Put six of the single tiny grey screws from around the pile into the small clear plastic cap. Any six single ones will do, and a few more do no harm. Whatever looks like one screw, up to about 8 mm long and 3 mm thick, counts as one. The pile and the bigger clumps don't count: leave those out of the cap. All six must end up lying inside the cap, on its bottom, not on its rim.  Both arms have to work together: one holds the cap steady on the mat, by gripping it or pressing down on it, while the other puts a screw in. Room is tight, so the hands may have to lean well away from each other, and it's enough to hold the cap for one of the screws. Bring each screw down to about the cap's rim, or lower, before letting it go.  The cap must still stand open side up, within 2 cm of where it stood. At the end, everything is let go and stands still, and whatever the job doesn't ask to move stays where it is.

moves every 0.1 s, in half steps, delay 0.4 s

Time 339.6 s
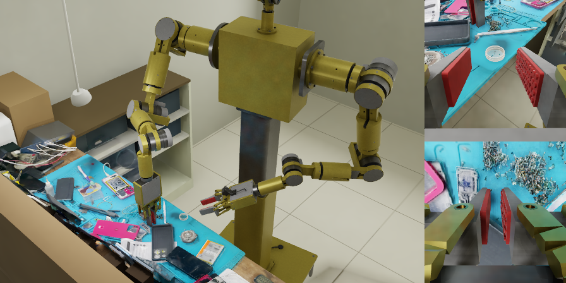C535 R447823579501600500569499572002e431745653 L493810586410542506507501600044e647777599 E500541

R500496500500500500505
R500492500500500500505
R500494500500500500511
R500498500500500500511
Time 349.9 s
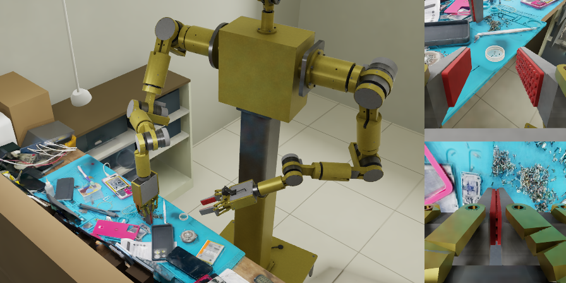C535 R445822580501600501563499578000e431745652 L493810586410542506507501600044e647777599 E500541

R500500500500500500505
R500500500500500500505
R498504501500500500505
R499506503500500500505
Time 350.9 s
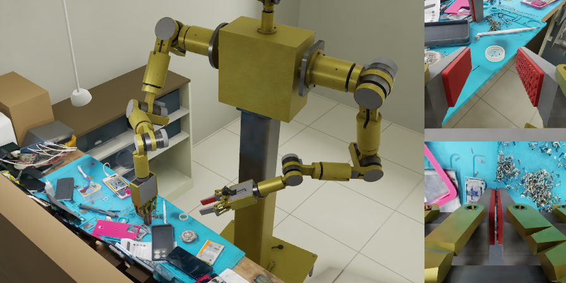C535 R443823580501600501563499578001e430745653 L493810586410542506507501600044e647777599 E500541

R499500503500500500505
R498504501500500500505
R498504501500500500505
R498502501500500500505
R500502500500500500505
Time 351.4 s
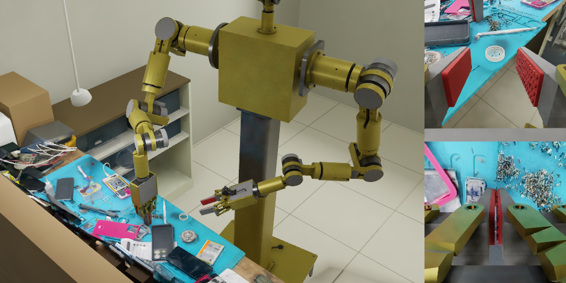C535 R443823580501600501563499578001e430745653 L493810586410542506507501600044e647777599 E500541

R501502502500500500505
R500500500500500500505
R500500500500500500505
R500500500500500500505
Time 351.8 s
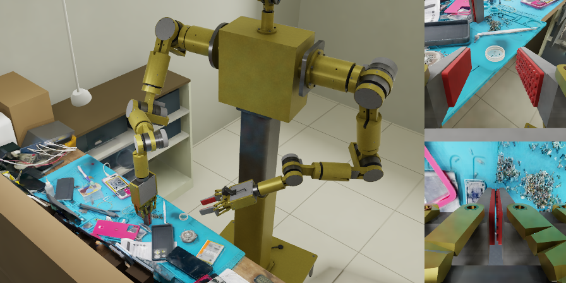C535 R443823580501600501563499578001e430745653 L493810586410542506507501600044e647777599 E500541

R500500500500500500505
R503500498500500500505
R505500497500500500505
R503500498500500500505
R503502498500500500505
R503502498500500500505
R505500497500500500505
R503500498500500500505
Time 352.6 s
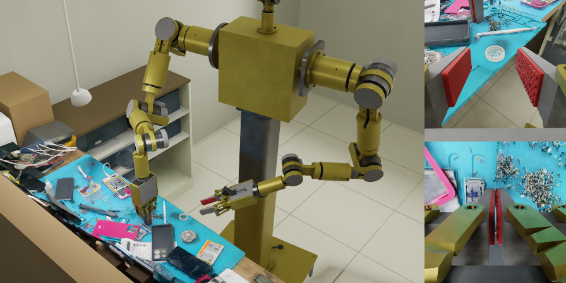C535 R444823580501600501563499578001e430745653 L493810586410542506507501600044e647777599 E500541

R503500501500500500505
R504500502500500500505
R504500502500500500505
R504500502500500500505
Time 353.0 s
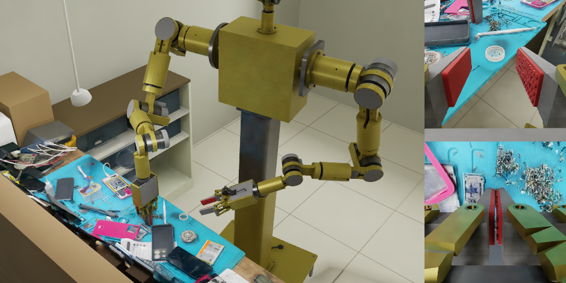C535 R445823579501600501563499578001e431745652 L493810586410542506507501600044e647777599 E500541

R504500502500500500505
R504502502500500500505
R502502503500500500505
R502500503500500500505
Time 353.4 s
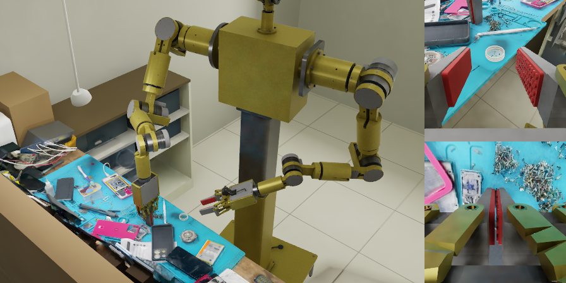C535 R445823579501600500563499578001e431745652 L493810586410542506507501600044e647777599 E500541

R501500502500502500505
R500502500500502500505
R500502500500500500505
R500500500500500500505
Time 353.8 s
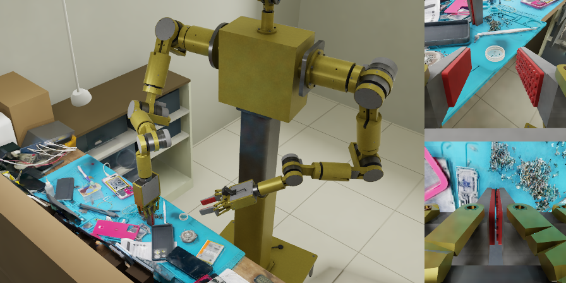C535 R446823579501600500562499578001e431746653 L493810586410542506507501600044e647777599 E500541

R500500500500500500505
R500500500500500500505
R500500500500500500505
R500500500500500500505
R500500500500500500505
R500500500500500500505
R500500500500500500505
R500500500500500500505
R500498500500500500505
R500496500500500500505
R500498500500500500511
R500500500500500500511
R500500500500500500508
hold
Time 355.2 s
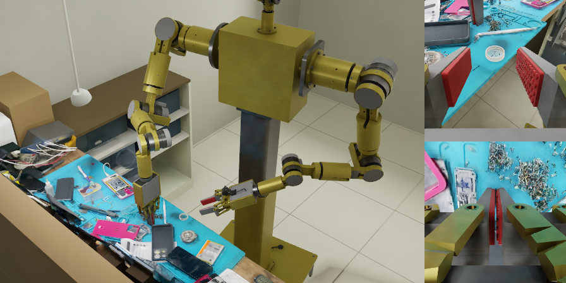C535 R446823580501600500563499578001e431746653 L493810586410542506507501600044e647777599 E500541

hold
hold
hold
R498502501
